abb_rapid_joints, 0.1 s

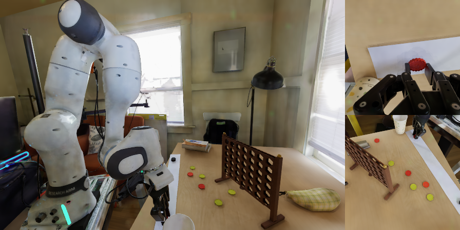R joints 16 19 -41 -165 -49 196 50, 335 -91 32, 16 -7 -99, 37 93 -1, 31. Camera 309 -522 492, 16 97 -19, 98 -17 -5
MoveAbsJ [16.0,19.1,-40.7,-165.2,-49.2,196.0,50.1], vmax, fine, tool0;
g_MoveTo 30.7;

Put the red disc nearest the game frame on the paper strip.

MoveAbsJ [16.9,21.7,-41.1,-164.8,-47.8,198.1,50.2], vmax, fine, tool0;
g_MoveTo 0.0;
